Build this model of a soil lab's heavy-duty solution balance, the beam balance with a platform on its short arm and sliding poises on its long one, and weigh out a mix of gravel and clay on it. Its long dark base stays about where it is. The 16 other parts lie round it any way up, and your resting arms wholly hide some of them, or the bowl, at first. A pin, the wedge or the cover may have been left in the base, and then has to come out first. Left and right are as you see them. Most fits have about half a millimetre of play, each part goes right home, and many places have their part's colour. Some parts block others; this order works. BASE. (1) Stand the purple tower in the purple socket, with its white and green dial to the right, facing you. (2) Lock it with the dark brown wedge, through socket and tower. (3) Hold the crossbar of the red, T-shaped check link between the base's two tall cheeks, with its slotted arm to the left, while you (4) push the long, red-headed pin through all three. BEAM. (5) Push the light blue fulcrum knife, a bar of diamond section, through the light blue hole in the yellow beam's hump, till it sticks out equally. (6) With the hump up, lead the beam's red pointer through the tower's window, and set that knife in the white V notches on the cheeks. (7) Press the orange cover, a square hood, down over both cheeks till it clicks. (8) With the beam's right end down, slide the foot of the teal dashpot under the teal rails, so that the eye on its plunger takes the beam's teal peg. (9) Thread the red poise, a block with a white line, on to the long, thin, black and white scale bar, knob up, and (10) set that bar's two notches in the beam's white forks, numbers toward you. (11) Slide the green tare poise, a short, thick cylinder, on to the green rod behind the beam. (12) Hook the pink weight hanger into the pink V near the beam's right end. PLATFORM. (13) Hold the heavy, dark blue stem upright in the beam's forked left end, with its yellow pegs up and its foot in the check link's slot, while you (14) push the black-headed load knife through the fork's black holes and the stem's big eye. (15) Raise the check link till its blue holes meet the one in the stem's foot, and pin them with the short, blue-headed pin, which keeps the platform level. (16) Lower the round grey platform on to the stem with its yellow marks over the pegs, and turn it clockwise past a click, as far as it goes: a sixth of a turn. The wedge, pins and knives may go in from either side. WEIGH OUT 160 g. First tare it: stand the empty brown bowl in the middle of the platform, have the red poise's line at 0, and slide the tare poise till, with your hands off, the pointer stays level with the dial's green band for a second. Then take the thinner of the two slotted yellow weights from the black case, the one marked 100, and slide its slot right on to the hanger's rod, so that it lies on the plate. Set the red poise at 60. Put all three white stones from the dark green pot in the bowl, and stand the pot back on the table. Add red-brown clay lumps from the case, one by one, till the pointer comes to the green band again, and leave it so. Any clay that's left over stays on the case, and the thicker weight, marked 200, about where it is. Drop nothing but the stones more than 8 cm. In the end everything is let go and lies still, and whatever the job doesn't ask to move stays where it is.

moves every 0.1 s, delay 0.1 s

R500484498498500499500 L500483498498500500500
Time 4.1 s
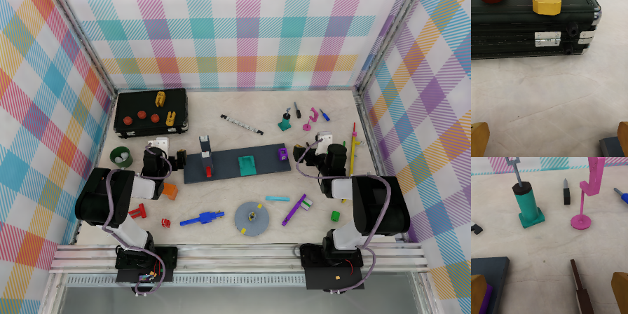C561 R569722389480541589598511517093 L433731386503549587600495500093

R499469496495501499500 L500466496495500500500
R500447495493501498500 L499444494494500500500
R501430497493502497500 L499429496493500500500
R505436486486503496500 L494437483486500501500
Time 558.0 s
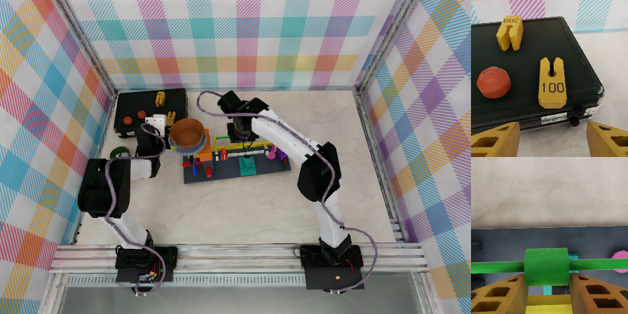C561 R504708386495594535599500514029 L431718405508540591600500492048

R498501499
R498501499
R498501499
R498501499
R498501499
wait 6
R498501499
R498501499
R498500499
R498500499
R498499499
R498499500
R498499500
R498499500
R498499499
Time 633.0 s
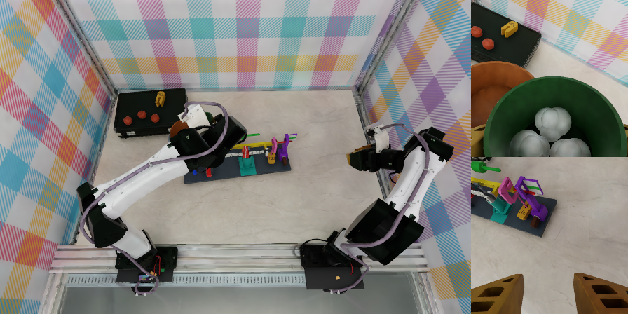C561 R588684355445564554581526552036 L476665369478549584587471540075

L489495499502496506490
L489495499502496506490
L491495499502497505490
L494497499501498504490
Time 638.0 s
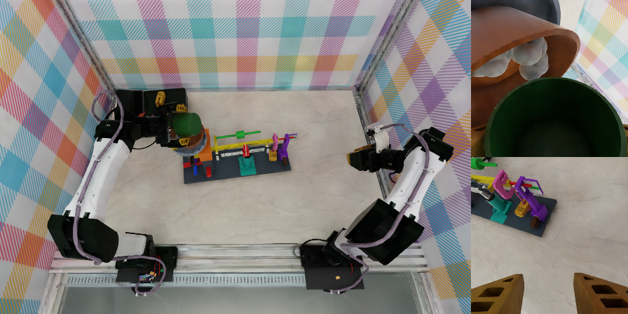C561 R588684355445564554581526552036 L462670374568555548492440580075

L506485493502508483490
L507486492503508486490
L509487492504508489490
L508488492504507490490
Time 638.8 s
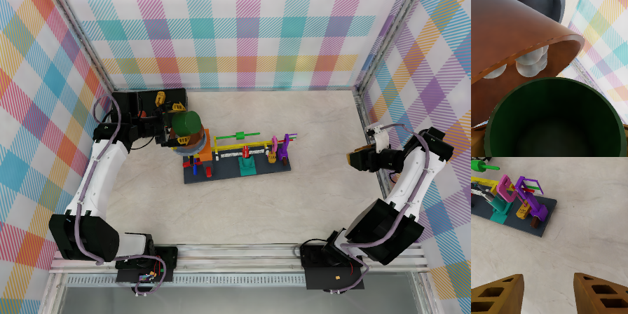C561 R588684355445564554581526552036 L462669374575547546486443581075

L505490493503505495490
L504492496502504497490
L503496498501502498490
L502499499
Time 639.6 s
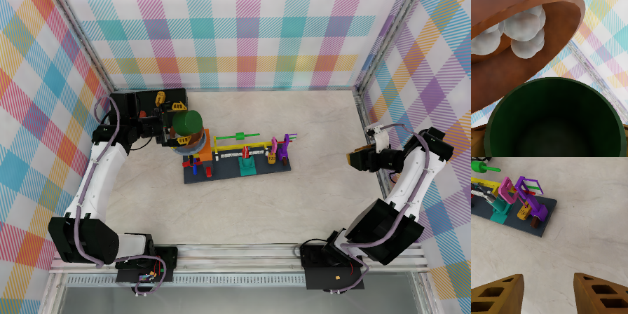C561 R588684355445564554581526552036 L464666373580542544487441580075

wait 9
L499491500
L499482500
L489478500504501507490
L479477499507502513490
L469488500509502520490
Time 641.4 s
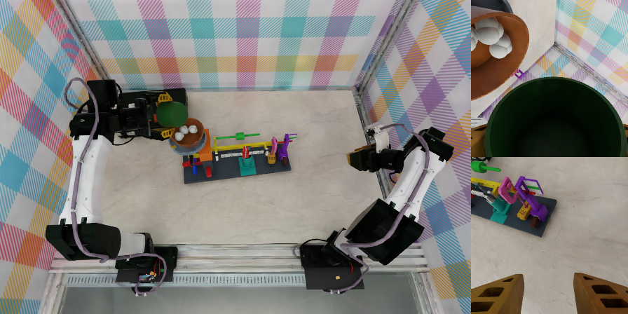C561 R588684355445564554582526552036 L453656372570549552502426567075

L462514500509504526490
L461522501510505526490
L460528503510505527490
L459532504510505526490
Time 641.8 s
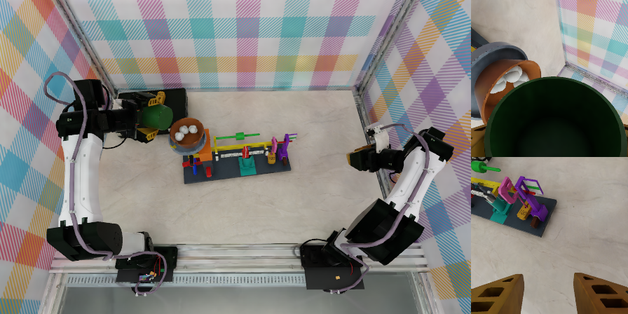C561 R588684355445564554582526552036 L442658373559557558521421557075

L459537504510505526490
L470526503509504520490
L470520504512505521490
L467517506515505522490
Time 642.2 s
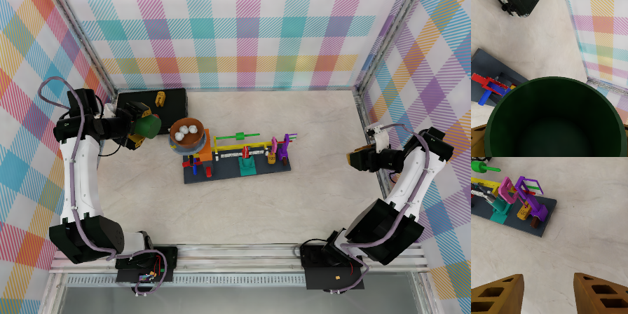C561 R588684355445564554582526552036 L431669373548564559538423552075

L471514506513504518490
L469517508513504520490
L467518510514505522490
L471514508512504518490
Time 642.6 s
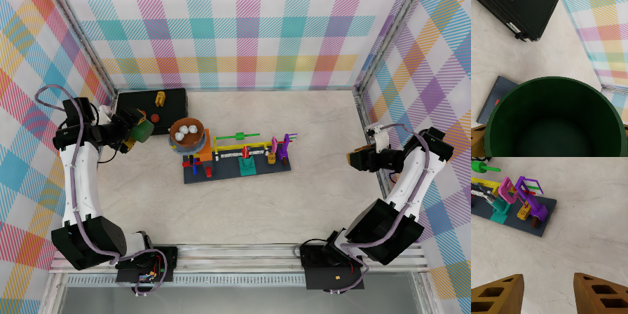C561 R588684355445564554582526552036 L424675373540565565551425543075

L468514509513503520490
L465515510515504522490
L471512508513503519490
L468514509513504521490
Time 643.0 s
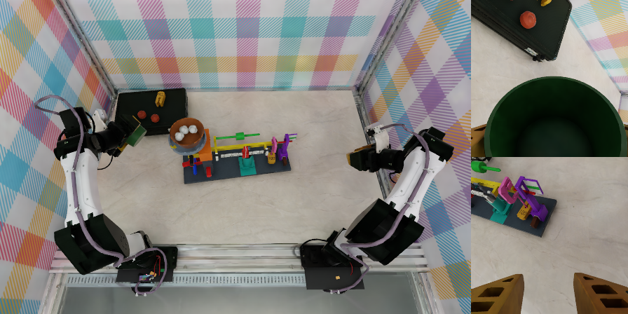C561 R588684355445564554582526552036 L415682374532564570563430535075

L466515511515505523490
L472512509513503519490
L472516510514503521490
L472516512516504523490
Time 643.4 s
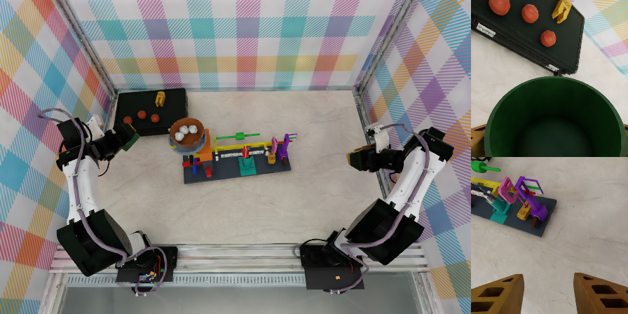C561 R588684355445564554582526552036 L408690375524561575573438527075

L470524512518504526490
L469527514519503528490
L469526516520503529490
L468522518521503530490
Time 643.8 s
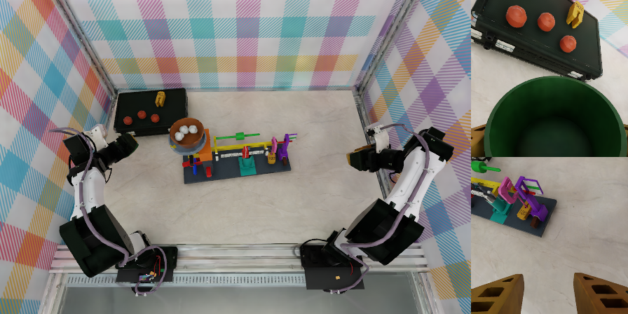C561 R588684355445564554582526552036 L402703376516555582586451516075

L466522519521502530490
L467524519521502530490
L470520517520502528490
L471513517520502527490
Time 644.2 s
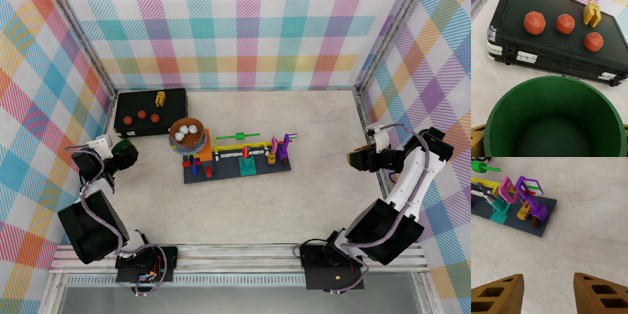C561 R588684355445564554582526552036 L397715378509547588594466509075

L474505516519501525490
L477502514518501523490
L481501511515501520490
L483502509513501518490
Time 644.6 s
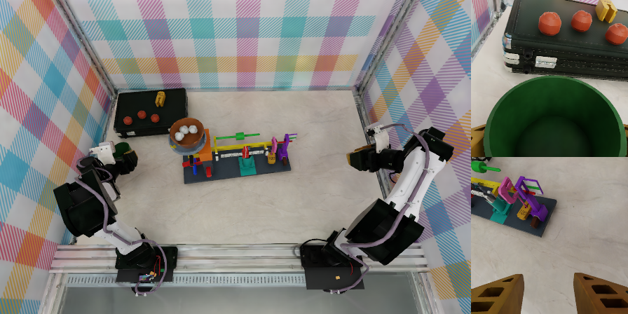C561 R588684355445564554582526552036 L391723380503537593598482504075

L485502507512501516490
L487503506510501514490
L490507504508501511490
L493509503506501508490
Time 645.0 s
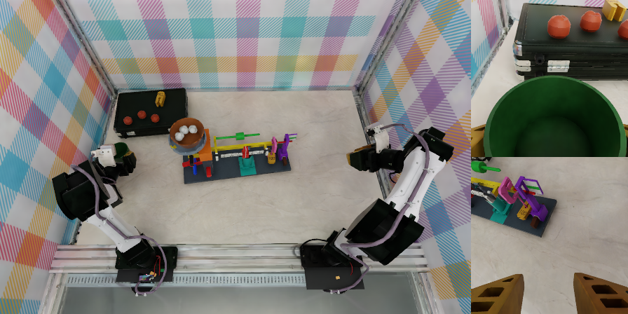C561 R588684355445564554582526552036 L387726382499528596600494503075

L496507502504501506490
L497508500503501505490
L497509500503501504490
L498510500502501503490
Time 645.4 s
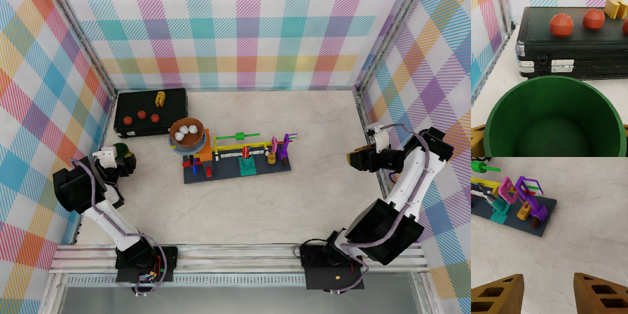C561 R588684355446564554582526552036 L387728383498526597600497502075

L498512499
L498510499
L498509499
L498510499
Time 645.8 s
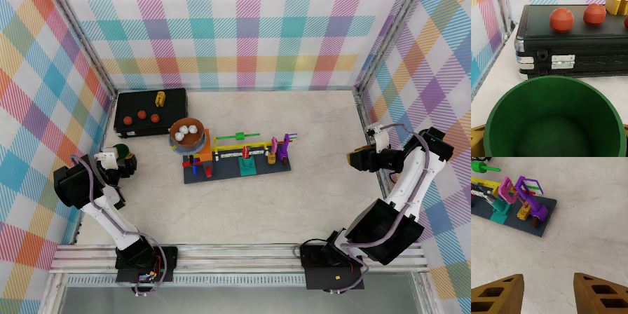C561 R588684355446564554582526552036 L387730383498525597600498502075

L498510499
L498511499
L498512499
L498509499
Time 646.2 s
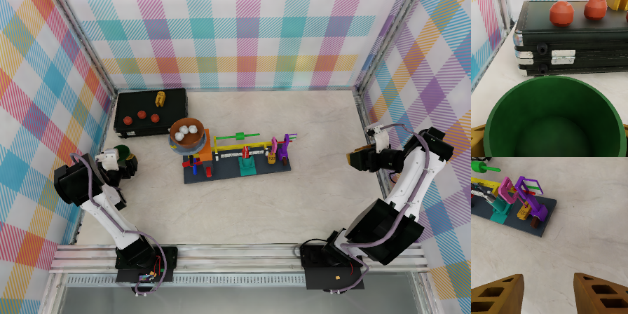C561 R588684355446564554582526552036 L387732383498525597600498502075

L498506499
L497505500
L498505499
L498506499
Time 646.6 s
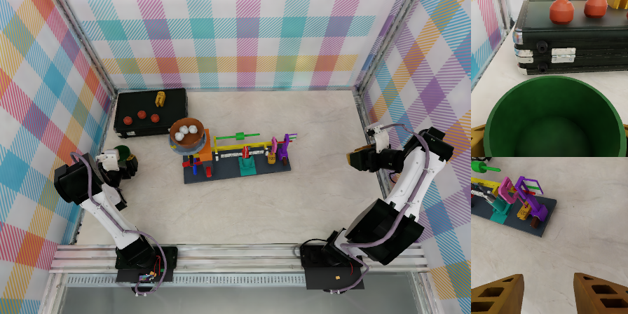C561 R588684355446564554582526552036 L387732383498524597600498502075

L498506499
L498505499
L498502500
hold
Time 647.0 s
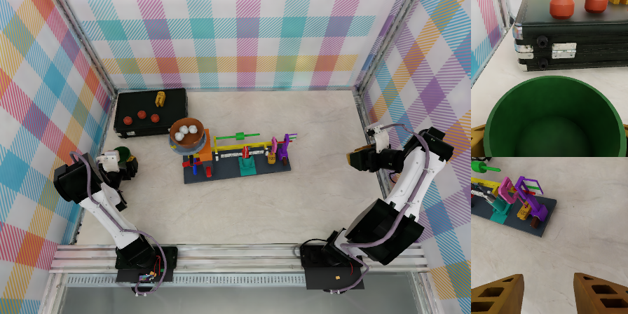C561 R588684355446564554582526552036 L387734382499525597600499502075

hold
hold
hold
hold
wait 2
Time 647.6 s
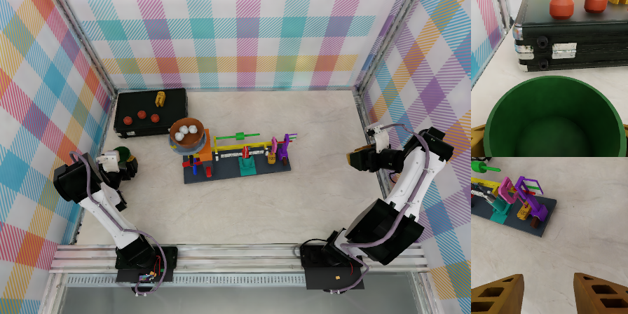C561 R588684355446564554582526552036 L386734382499524597600500501075

hold
hold
L500500500499500500517
L500501500499500499517
L500494498499500499515
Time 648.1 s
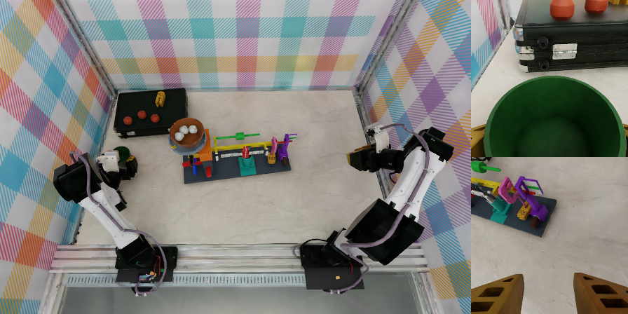C561 R588684355446564554582526552036 L386734383499524597600500501083

L501487496
L501480494
L502474493
L504481491
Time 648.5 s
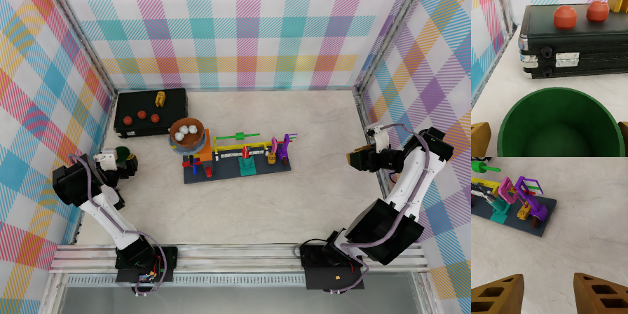C561 R588684355446564554582526552036 L385727383498522598600502502091

L506491490496501498500
L508498489495501497500
L508498490495501497500
L509495492495501497500
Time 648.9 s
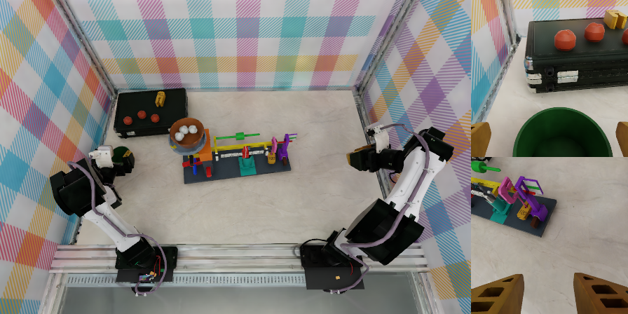C561 R588684355446564554582526552036 L385723382498522598600502502091

L510493494495501498500
L512494497494501498460
L514496501493501498460
L516498508490501498478
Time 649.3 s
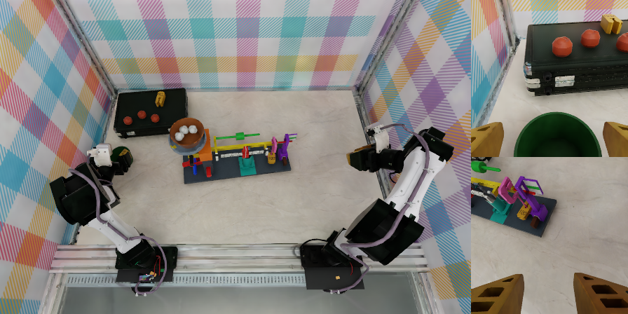C561 R588684355446564554582526552036 L386719381499524597600501501062

L519496515488501499500
L521492523485500501500
L524492526481500501500
L522496522480499501500
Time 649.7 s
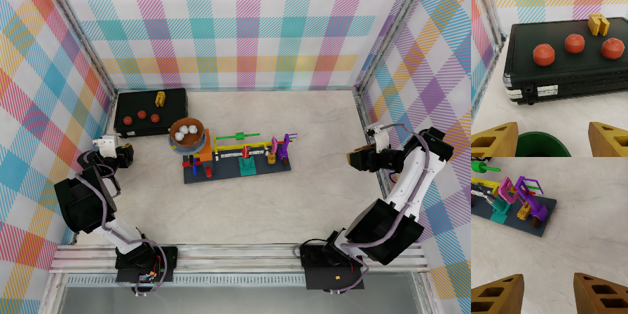C561 R588684355446564554582526552036 L392716388504531595600501496050

L522501519477498501500
L523505517475497501500
L522504516476497501500
L523505517474497501500
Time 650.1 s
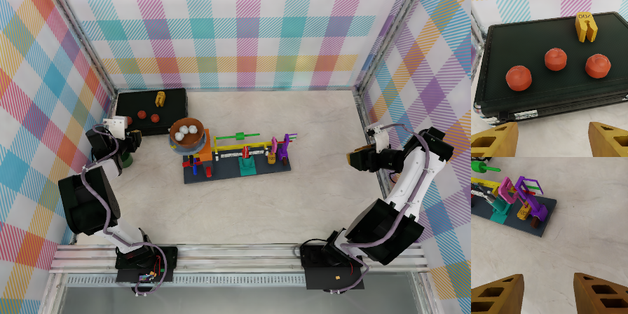C561 R588684355446564554582526552036 L401709400506547588600502492050

L523512516470496501500
L518520508472496500500
L518524503472496500500
L516525499472495500500
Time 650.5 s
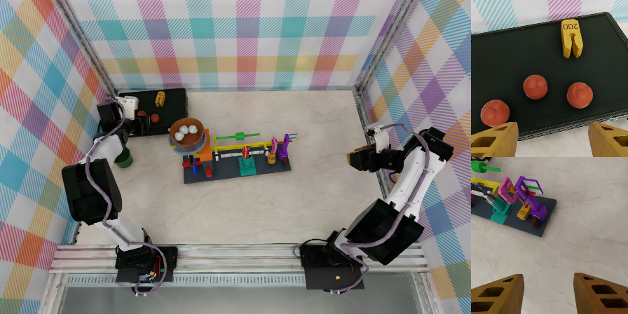C561 R588684355446564554582526552036 L407706409506560580599503490050

L516520502474495500500
L514516497479496500500
L511515493481496500500
L509515492482496501500
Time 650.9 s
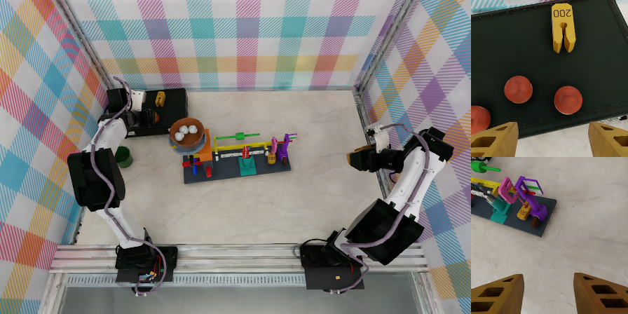C561 R588684355446564554582526552036 L412708413506573569600501491050

L510513496484496501500
L511513496485497501500
L510512494486497501500
L509511494487497501500
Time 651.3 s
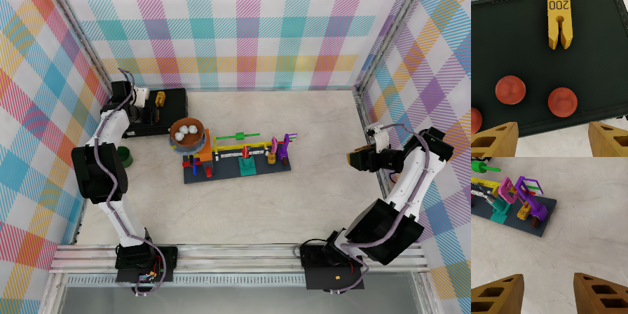C561 R588684355446564554582526552036 L414709416505579561600500491050

L509510494487497501500
L509510494488497501500
L507510493490498501500
L505511490491498501500
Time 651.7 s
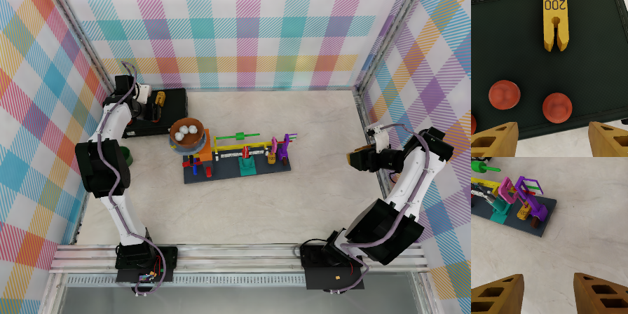C561 R588684355446564554582526552036 L415709418505582556600499492050

L504511489492498501500
L503509491493498501500
L503508492494498501500
L503507493495498501500
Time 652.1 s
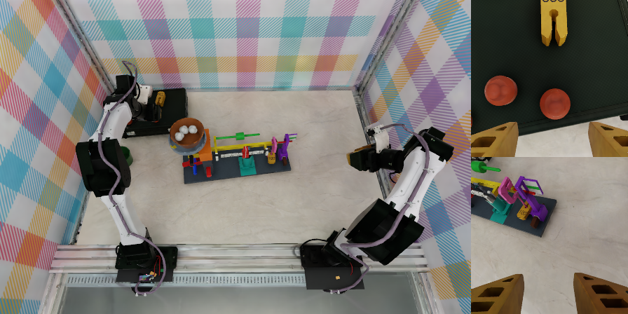C561 R588684355446564554582526552036 L416710416505584554600499492050

L503507494495498501500
L503505496497499501500
L501503497
hold
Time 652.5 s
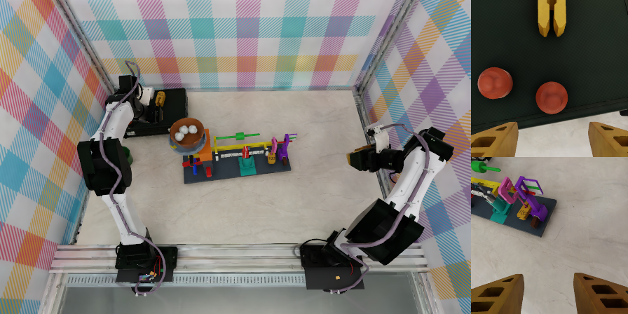C561 R588684355446564554582526552036 L417711415504586551600499493050

hold
hold
hold
hold
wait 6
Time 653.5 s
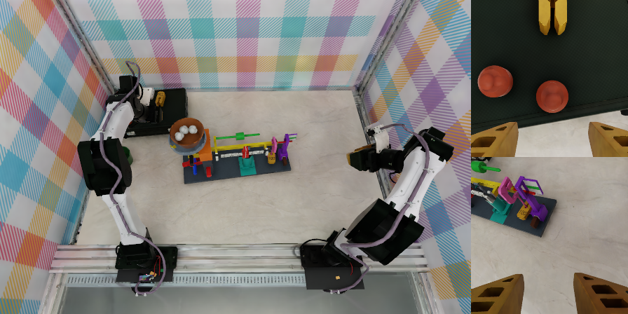C561 R588684355446564554582526552036 L416712415504586551600500494050

hold
L500498501
L500497501
L500497501
L500497501
L500497501
L500498501
L500504505
L500510508
L500515512
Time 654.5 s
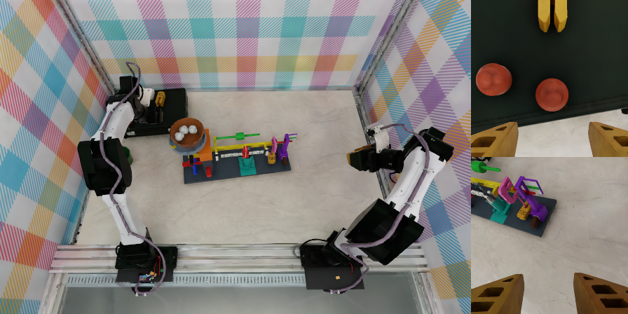C561 R588684355446564554582526552036 L416712415504586550600500494050

L500519513
L500523513
L501522511
L501520510
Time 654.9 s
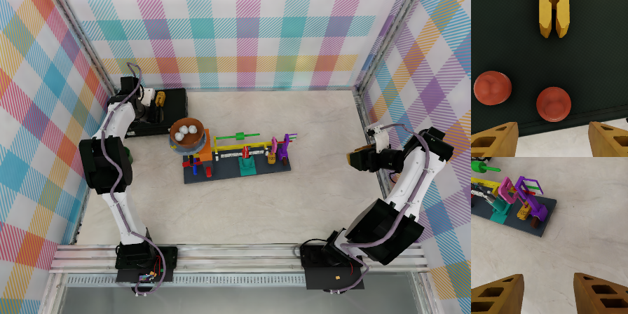C561 R588684355446564554582526552036 L416714417503586551600500494050

L501517510
L501518511
L502519511
L502519510
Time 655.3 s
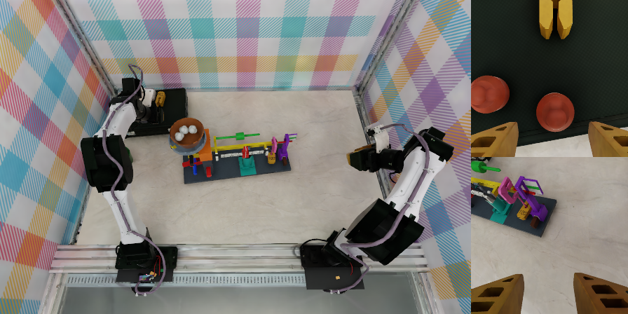C561 R588684355446564554582526552036 L416717418503586551600500494050

L502515509
L502510508
L502509507
L502509507
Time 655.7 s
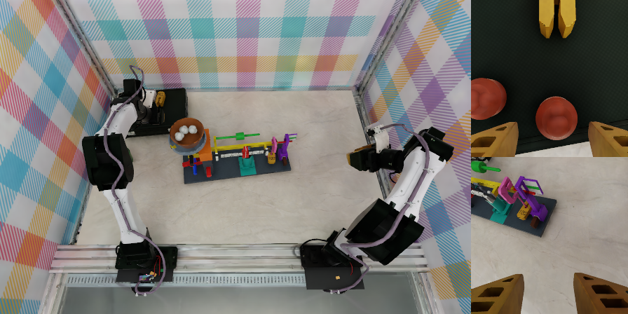C561 R588684355446564554582526552036 L416719419503586551600500494050

L502509507
L502508506
L502503505
L501497505
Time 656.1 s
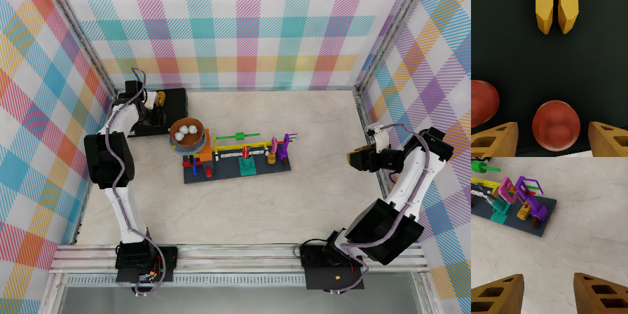C561 R588684355446564554582526552036 L416722419504587549600499493050

L500494504
L499495503
L499498500
hold
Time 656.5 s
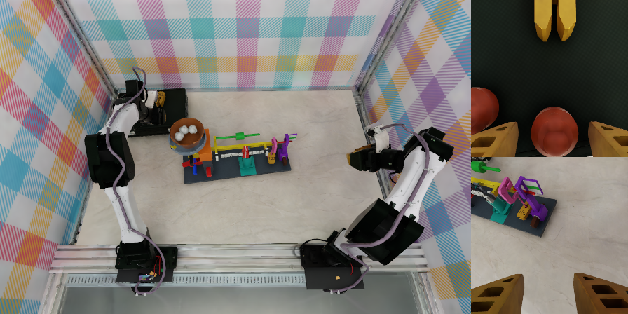C561 R588684355446564554582526552036 L417721421504586551600500493050

hold
L500499499500500500460
L500499500500500500460
L500499499500500500469
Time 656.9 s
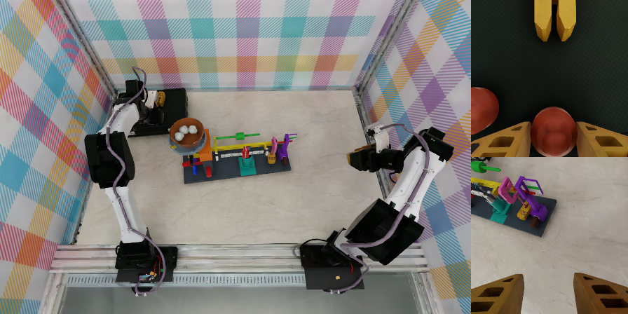C561 R588684355446564554582526552036 L417721421504586551600500494031

L500499499500500500470
L500499500500500500470
L500499500
hold
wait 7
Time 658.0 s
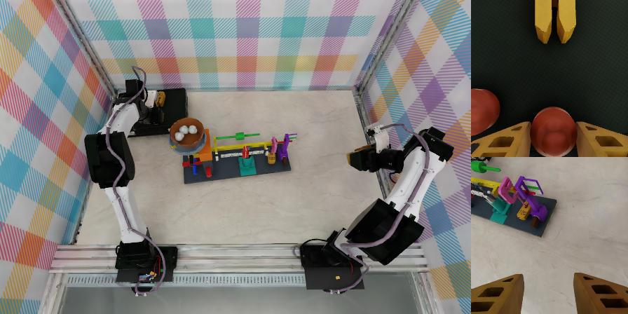C561 R588684355446564554582526552036 L417721421504586551600500494031

hold
L500488498
L501476497
L507463491499501500490
L514456482
L522449471498503500490
